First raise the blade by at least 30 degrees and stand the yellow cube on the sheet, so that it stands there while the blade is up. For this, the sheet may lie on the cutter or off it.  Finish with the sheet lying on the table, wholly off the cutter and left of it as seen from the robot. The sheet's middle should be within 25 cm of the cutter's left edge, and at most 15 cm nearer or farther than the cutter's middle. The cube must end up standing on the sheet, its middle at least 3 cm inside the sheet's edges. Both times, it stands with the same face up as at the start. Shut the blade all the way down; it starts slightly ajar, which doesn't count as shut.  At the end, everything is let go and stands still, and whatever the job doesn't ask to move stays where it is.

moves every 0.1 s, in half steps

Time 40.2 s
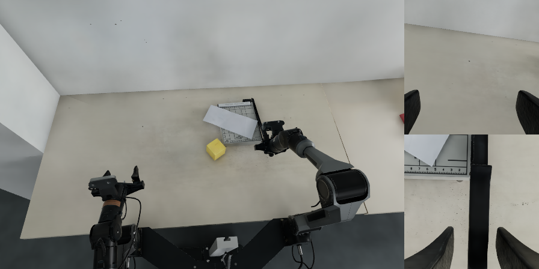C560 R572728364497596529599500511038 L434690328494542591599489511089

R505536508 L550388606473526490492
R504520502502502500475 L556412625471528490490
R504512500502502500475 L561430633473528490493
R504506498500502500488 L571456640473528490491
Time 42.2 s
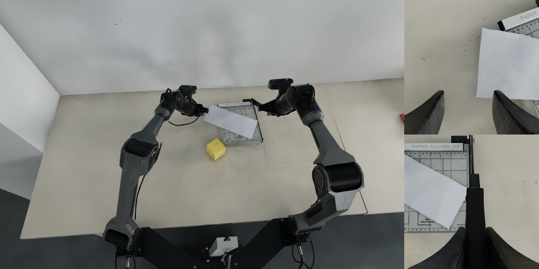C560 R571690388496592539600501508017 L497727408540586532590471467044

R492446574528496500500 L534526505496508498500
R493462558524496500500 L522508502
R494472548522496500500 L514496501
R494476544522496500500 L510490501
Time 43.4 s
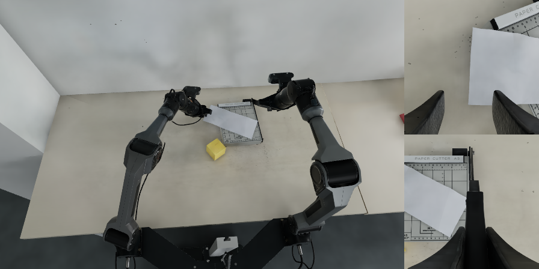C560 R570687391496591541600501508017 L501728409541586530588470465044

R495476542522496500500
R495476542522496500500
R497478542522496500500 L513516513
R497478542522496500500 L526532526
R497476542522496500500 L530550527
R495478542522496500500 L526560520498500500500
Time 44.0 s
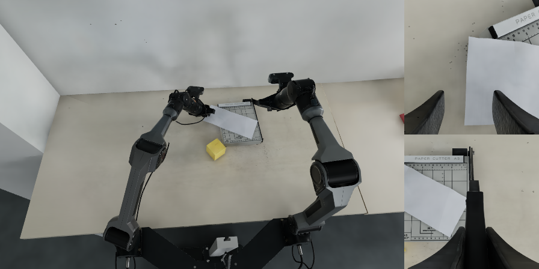C560 R570687391496591541600501508017 L505734412543585530588469463044

R495478542522496500500 L515552511
R495478542522496500500 L505540508
R495476542522496500500 L502518506
R495476542522496500500 L501502508
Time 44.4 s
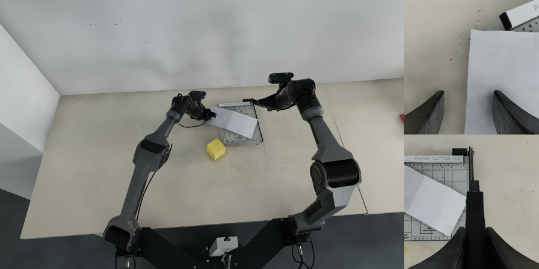C560 R570687391496591541600501508017 L506741412542587527588469464044

R495478542520496500500 L501496510
R497478542522496500500 L501494510
R497478542522496500500 L501494510
R495478542522496500500 L499496508
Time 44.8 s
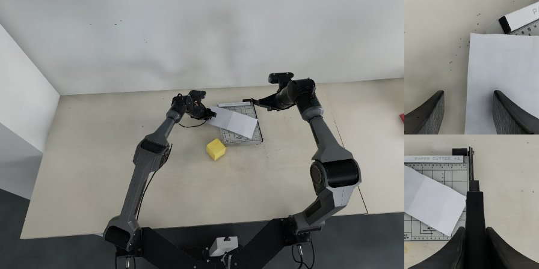C560 R570687391496591541600501508017 L507740413542586529588469464044

R495478542522496500500 L500498504
R495478542522496500500
R497478542522496500500
R497478542522496500500
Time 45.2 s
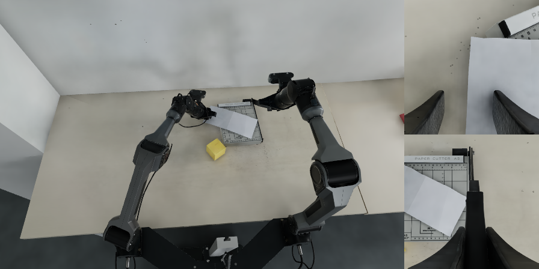C560 R570687391496591541600501508017 L507740413542586530588469464044

R495478542522496500500
R495478542522496500500 L500500498500500502460
R495478542522496500500 L500500498500500502460
R495478542522496500500 L500500498500500500472
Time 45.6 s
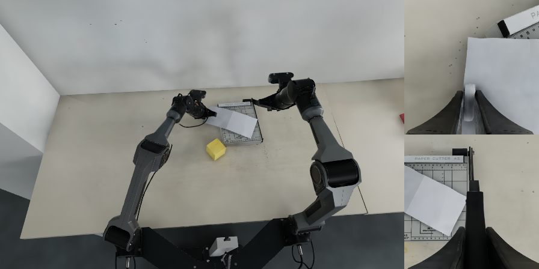C560 R570687391496591541600501508017 L507740413542586530588469464009

R495478542522496500500 L498500500500500500492
R497478542522496500500 L498500500500500502493
R497478542522496500500 L498498500500500500493
R495478542522496500500
R495478542522496500500
R495478542522496500500
R497478542522496500500
R495478542522496500500
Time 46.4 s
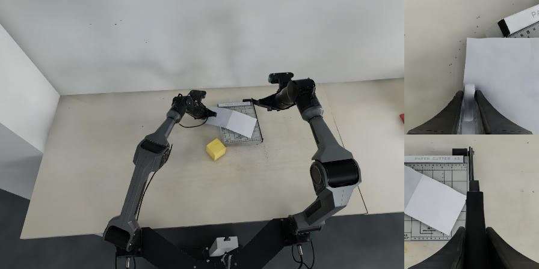C560 R570687391496591541600501508017 L507740413542586529588469464008

R495478542522496500500
R495478542522496500500
R497478542522496500500
R497478542522496500500
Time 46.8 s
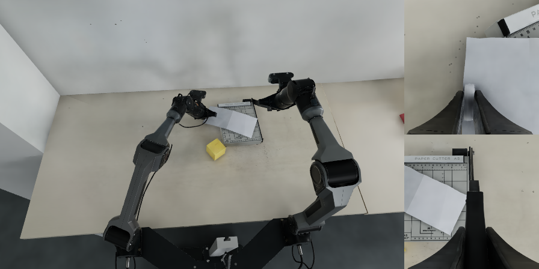C560 R570687391496591541600501508017 L507740413542586529588469464008

R497478542522496500500
R495478542522496500500
R495478542522496500500
R495478542522496500500
R495478542522496500500
R495478542522496500500
R495478542522496500500
R497478542522496500500
R497478542522496500500
R497478542522496500500
R495478542522496500500
R495478542522496500500
R495478542522496500500
R495478542522496500500 L478490500503500510493
R495478542522496500500 L456482498507500519493
R497478542522496500500 L424476498510500525493
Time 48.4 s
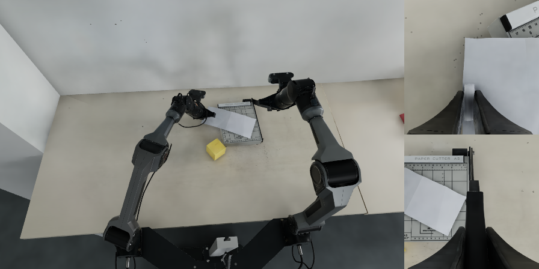C560 R570687391496591541600501508017 L504739412538588530589474463008

R497478542522496500500 L400474502512500527493
R497478542522496500500 L375486504510500521493
R495478542522496500500 L361498505509500515493
R495478542522496500500 L355506502507500511493
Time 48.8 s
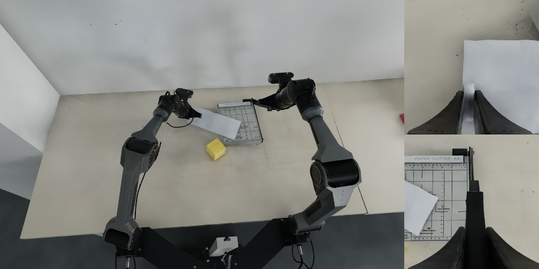C560 R570687391496591541600501508017 L484736411529590534591485461008

R495478542522496500500 L357508500507500509493
R495478542522496500500 L370512499507500509493
R495478542522496500500 L378518500507500511493
R497478542522496500500 L406532500507500513493
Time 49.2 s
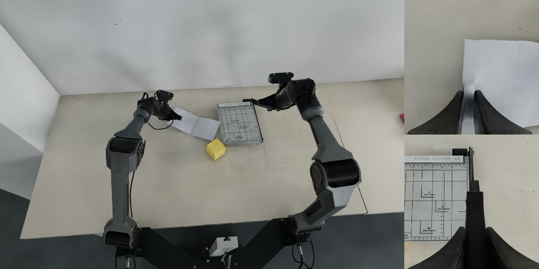C560 R570687391496591541600501508017 L462738411524590536592491461008

R497478542522496500500 L430546500507500515493
R495478542522496500500 L456538500507500513493
R495478542522496500500 L474528502505502510493
R495478542522496500500 L484522501503502506493
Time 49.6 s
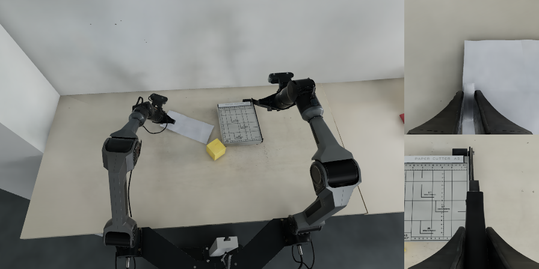C560 R570687391496591541600501508017 L456743410520590540592497461008

R497478542522496500500 L490518501
R497478542522496500500 L492516499500500504519
R495478542522496500500 L494514500498498502519
R495478542522496500500 L494514500498498502513
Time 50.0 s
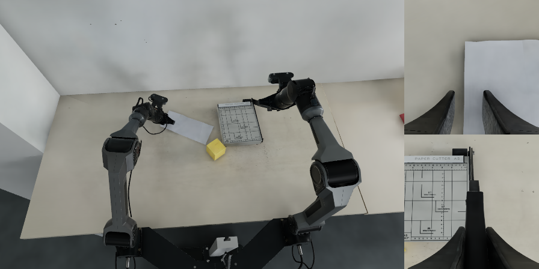C560 R570687391496591541600501508017 L455743411519589541592499460025

R495478542522496500500 L494514500
R495478542522496500500 L494514500
R497478542522496500500 L496510500
R497478542522496500500 L496506500
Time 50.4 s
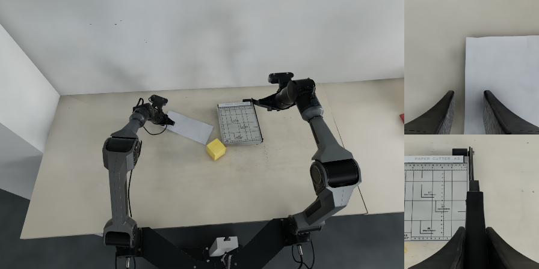C560 R570687391496591541600501508017 L455745410518590540592499460025

R495478542522496500500
R495478542522496500500
R495478542522496500500
R495478542522496500500
R495478542522496500500
R497478542522496500500
R497478542522496500500
R497478542522496500500
R495478542522496500500 L511476491498504500510
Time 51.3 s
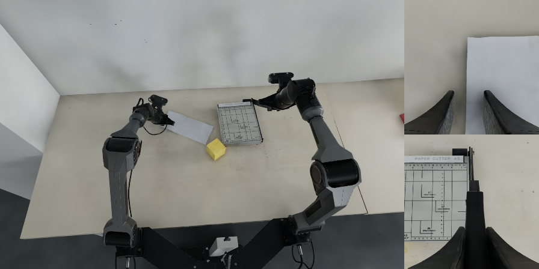C560 R570687391496591541600501508017 L454745410518590540592499460028

R495478542522496500500 L522454482498508502510
R495478542522496500500 L547412464496514502524
R495478542522496500500 L567378447494520503520
R495478542522496500500 L599394420492526505523
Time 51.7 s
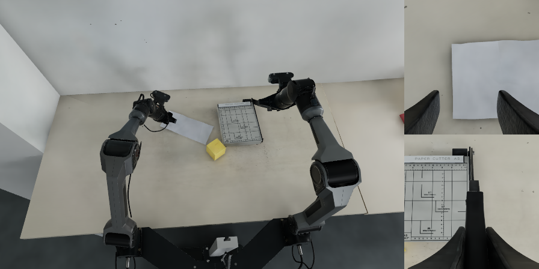C560 R570687391496591541600501508017 L460732406519591538589500455057

R497478542522496500500 L620420401490530505515
R497478542522496500500 L632460386487534507516
R497478542522496500500 L636486381485534507510
R495478542522496500500 L634496379487534507514
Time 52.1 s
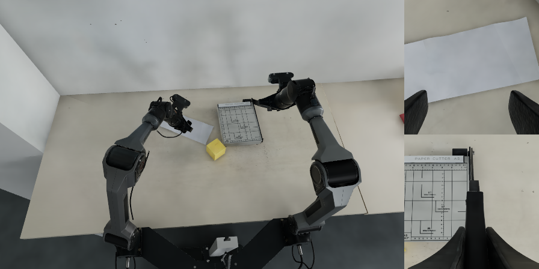C560 R570687391496591541600501508017 L481724390522593530579501439079

R495478542522496500500 L632498380487532507510
R495478542522496500500 L626496388489530507512
R495478542522496500500 L617494393489528507508
R495478542522496500500 L596494409491524507508
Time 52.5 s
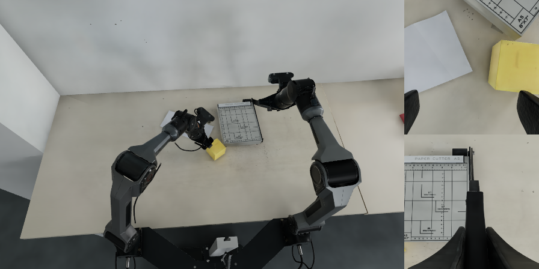C560 R570687391496591541600501508017 L502724373523595521568500426094

R497478542522496500500 L577494422494520505505
R497478542522496500500 L553492444496514504505
R495478542522496500500 L537492461496510502500
R495478542522496500500 L520490478498506502500
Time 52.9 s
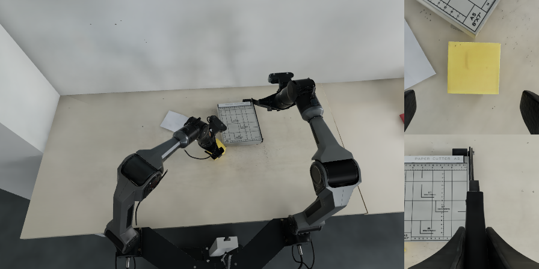C560 R570687391496591541600501508017 L511725364523596517562500422099

R495478542522496500500 L509490487
R497478542522496500500 L507488493
R497478542522496500500 L504488494
R495478542522496500500 L506488495
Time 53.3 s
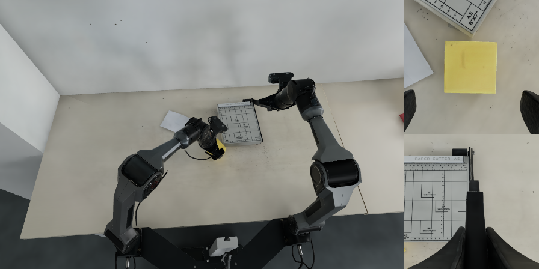C560 R570687391496591541600501508017 L511725364522596517562500421099

R495478542522496500500 L506488495
R495478542522496500500 L504490494
R495478542522496500500 L502492496
R497478542522496500500 L502494498
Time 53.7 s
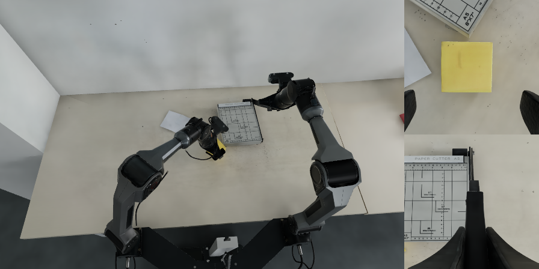C560 R570687391496591541600501508017 L511724363522596517561500421099

R497478542522496500500
R495478542522496500500
R495478542522496500500
R495478542522496500500
R495478542522496500500 L505518506
R497478542522496500500 L511534513
R497478542522496500500 L518560522500500500495
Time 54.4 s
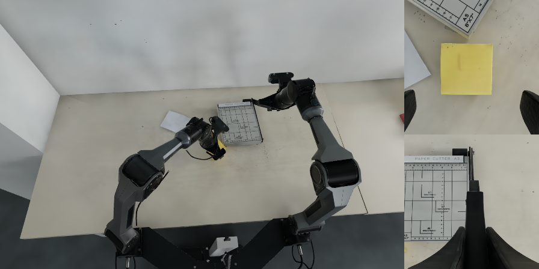C560 R570687391496591541600501508017 L512726364522596516561500421098

R495478542522496500500 L526580528500500500495
R495478542522496500500 L526580526500500498495
R495478542522496500500 L524570522
R497478542522496500500 L519550516
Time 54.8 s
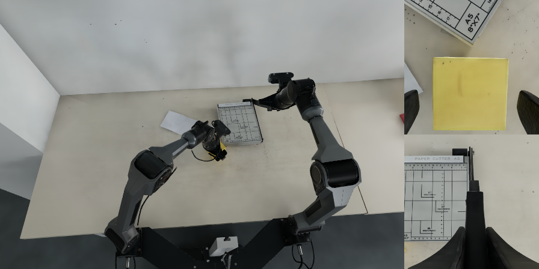C560 R570687391496591541600501508017 L515737367521597516562499421093

R495478542522496500500 L515534511
R495478542522496500500 L511522507
R495478542522496500500 L509514507
R497478542522496500500 L508510505
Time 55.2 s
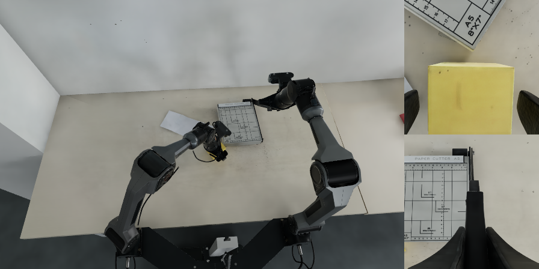C560 R570687391496591541600501508017 L516740368521596516562499421093

R497478542522496500500 L506508504
R495478542522496500500 L506508502
R495478542522496500500 L506508502
R495478542522496500500 L504508502
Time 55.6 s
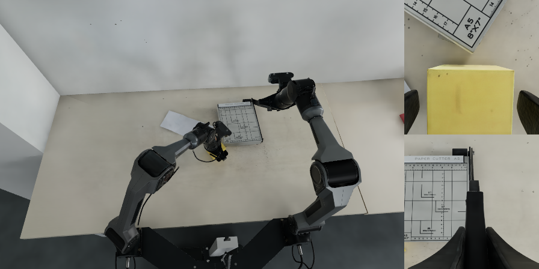C560 R570687391496591541600501508017 L516740368522596516561499421093

R497478542522496500500 L502506502
R497478542522496500500
R495478542522496500500
R495478542522496500500
R495478542522496500500
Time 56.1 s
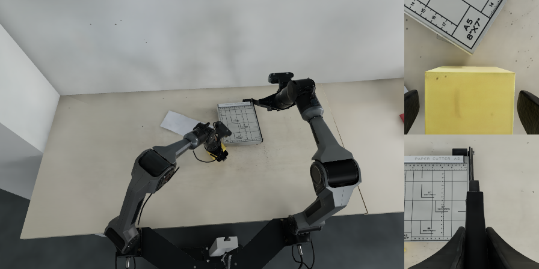C560 R570687391496591541600501508017 L517741368522596516561499421093

R495478542522496500500 L500500500500500500460
R497478542522496500500 L500500500500500500460
R497478542522496500500 L500500500500500500468
R497478542522496500500 L500500500500500500487
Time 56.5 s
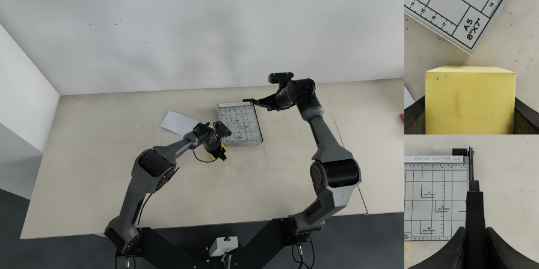C560 R570687391496591541600501508017 L517741368522596516561499421057

R495478542522496500500 L500500500500500502489
R495478542522496500500 L500500500500500500489
R495478542522496500500 L500500500500500500489
R495478542522496500500 L494478503
R495478542522496500500 L489456509
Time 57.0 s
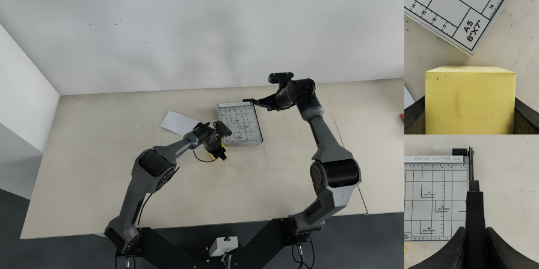C560 R570687391496591541600501508017 L517740368523596516561499421057

R497478542522496500500 L467434533500496502490
R497478542522496500500 L447420554500490502490
R495478542522496500500 L417440584500478502490
R495478542522496500500 L397466602500470502490
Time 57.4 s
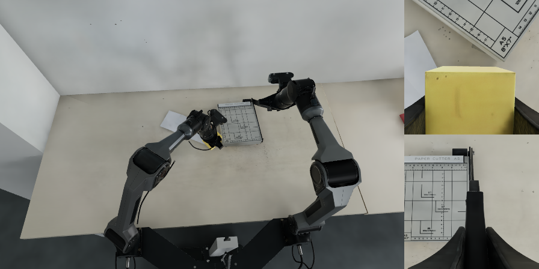C560 R570687391496591541600501508017 L510730378522596519567499425057

R495478542522496500500 L389488609500466502490
R497478542522496500500 L389502605498466504490
R497478542522496500500 L405516587496470504490
R495478542522496500500 L420524570496474504490
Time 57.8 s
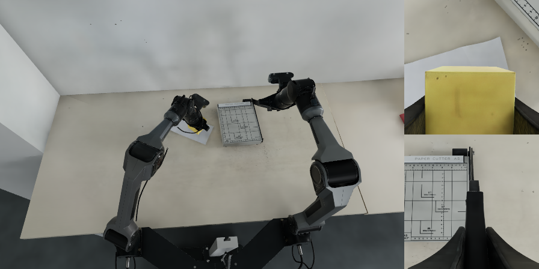C560 R570687391496591541600501508017 L494730397518596523579500438057

R495478542520496500500 L449536540496482502490
R495478542522496500500 L472546518496490502490
R495478542522496500500 L488542503496496502490
R495478542522496500500 L494536503
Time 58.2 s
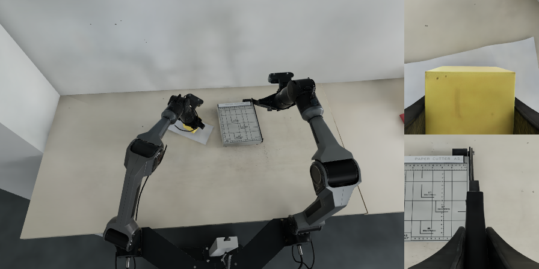C560 R570687391496591541600501508017 L490737400516596522582499442057

R497478542522496500500 L494526502
R497478542522496500500 L494522498
R495478542522496500500 L494518496
R495478542522496500500 L494516496
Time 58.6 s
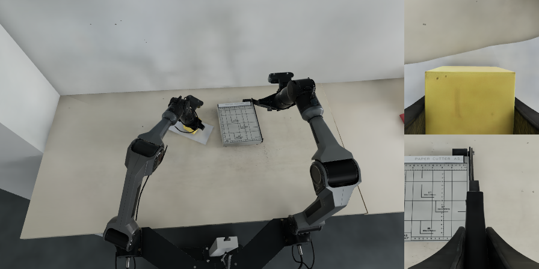C560 R570687391496591541600501508017 L489739400516596523582500443057

R495478542522496500500 L494512498498498500529
R497478542522496500500 L494508498498498500529
R497478542522496500500 L496506496498498500519
R495478542522496500500 L496506496
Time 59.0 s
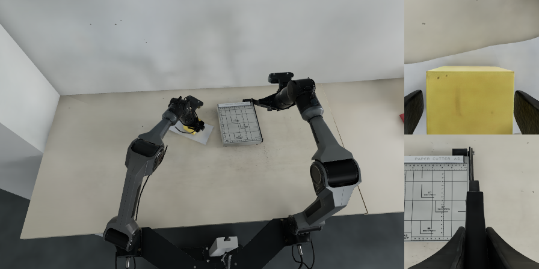C560 R570687391496591541600501508017 L489740400516596523582500443084

R495478542522496500500 L496506496
R495478542522496500500 L496504498
R497478542522496500500 L496502498
R497478542522496500500
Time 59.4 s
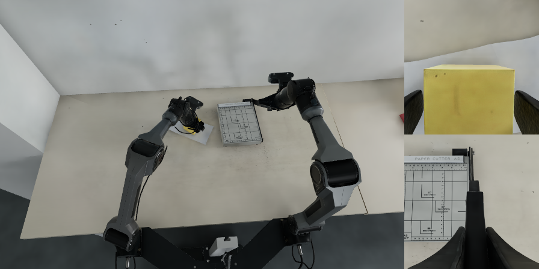C560 R570687391496591541600501508017 L489741400516596522582499443084

R495478542522496500500
R495478542522496500500
R495478542522496500500
R495478542522496500500
R495478542522496500500
R497478542522496500500
R497478542522496500500
R497478542522496500500 L500470498502500500505
R495478542522496500500 L500442496502500500505
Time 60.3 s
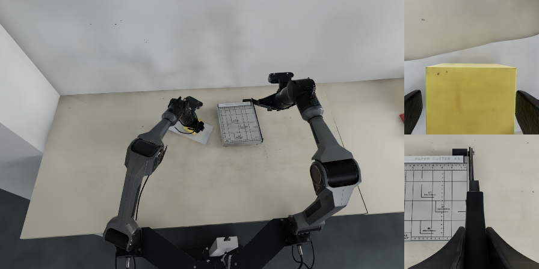C560 R570687391496591541600501508017 L489739400516596522582499443088

R496494520518496499500 L492404477504500498508
R500510498514496499500 L481378456504500498506
R505544466508496499500 L475392440508500497500
R508576432498496498500 L470422429510500497500
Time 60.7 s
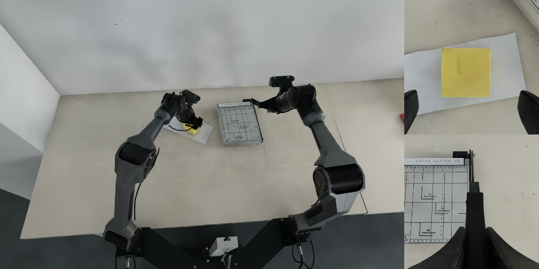C560 R570689389495588547600502508017 L486721393518595527582500443094

R509606412488496495500 L475456442508500499500
R512632399476496494500 L483474462506500498500
R512652399470498494500 L493486483
R511656409470498494500 L497492494
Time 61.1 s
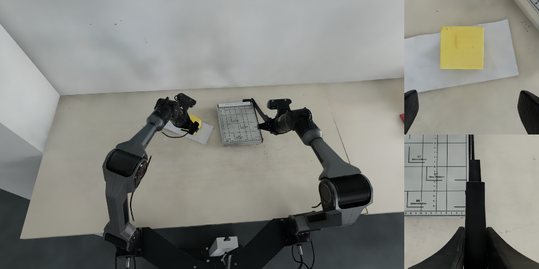C560 R572708375496592538600501508017 L484717387519594529583501444094

R510640431480496494500 L500496500
R509630445484496495500
R506614456488496497500
R505598466490496497500
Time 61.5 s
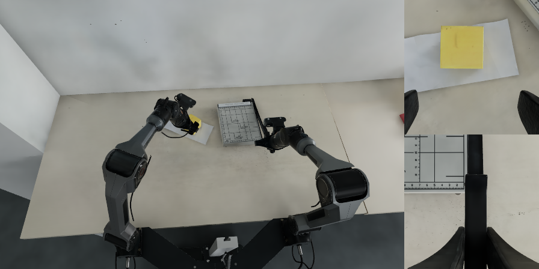C560 R572726367496595532600501508017 L483717387519594529583501444094

R506574474494496498500
R506560480496498498500
R503552482
R503550482496498496500
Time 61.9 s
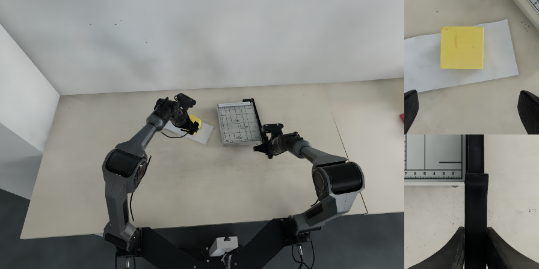C560 R573734366496595532600501509017 L484717387519594529582501443094

R503546484496498496500
R505542484496496498500
R505534486494498498500
R503532486496496498500
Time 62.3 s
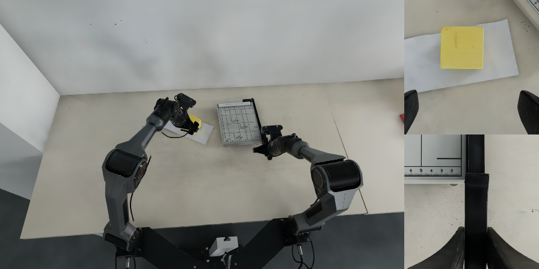C560 R573736366496595532600501509017 L484717387519594529582501443094

R501532486494496498500
R503532486494498498500
R503532486494498498500
R503530486
R503532486
R503532486
R503520490498498500528
R503508492500500500528
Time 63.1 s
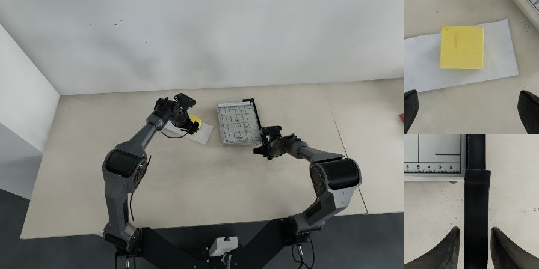C560 R573738365497595531600500510035 L484717387519594529582501443094

R501478492502500500525
R500452494502502500510
R501424484504502500514
R502404478506500500511
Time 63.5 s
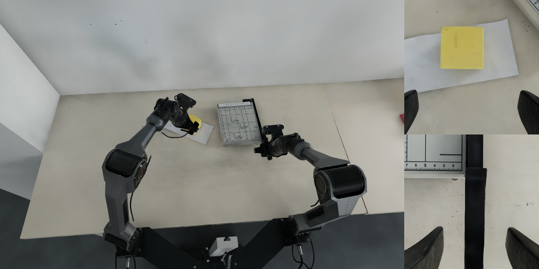C560 R573731363497595532600500510060 L484717387519594529582501443094

R504408474508500501510
R504420472508500501506
R502442476506500500505
R501458482
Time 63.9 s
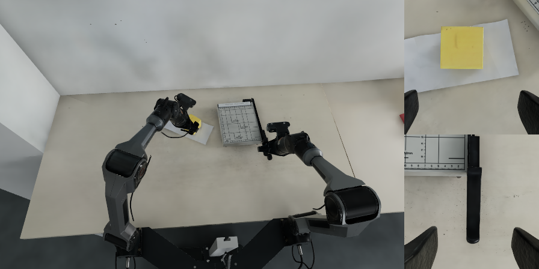C560 R573719359496594534600500510069 L484717387519594529582501443094

R501476490
R502486496
R500490500
R500490502
